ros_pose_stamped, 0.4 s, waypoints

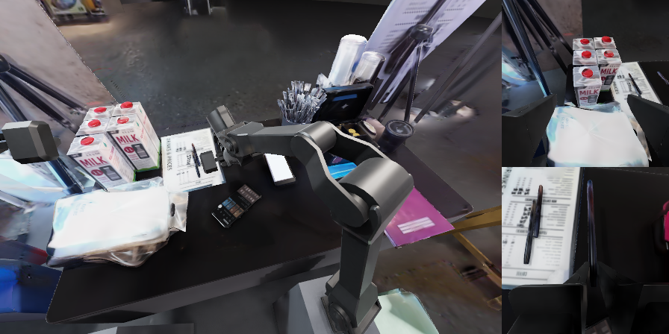R 449 -94 70, 56 10 -82, 18 -98 0, 7. L 352 279 296, 79 0 -62, -1 -100 -1, 86. Camera 24 -80 535, 63 -13 -77, -20 -98 0
right_pose: {position: {x: 0.4485, y: -0.0940, z: 0.0702}, orientation: {x: -0.950, y: -0.085, z: -0.299, w: 0.024}}
right_gripper: {position: 0.0075}
left_pose: {position: {x: 0.3522, y: 0.2791, z: 0.2962}, orientation: {x: -0.899, y: 0.005, z: -0.438, w: 0.001}}
left_gripper: {position: 0.0860}

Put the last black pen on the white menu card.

right_pose: {position: {x: 0.4511, y: -0.0122, z: 0.0448}, orientation: {x: -0.945, y: -0.096, z: -0.310, w: 0.030}}
right_gripper: {position: 0.0018}
left_pose: {position: {x: 0.3522, y: 0.2789, z: 0.2968}, orientation: {x: -0.899, y: 0.005, z: -0.439, w: 0.000}}
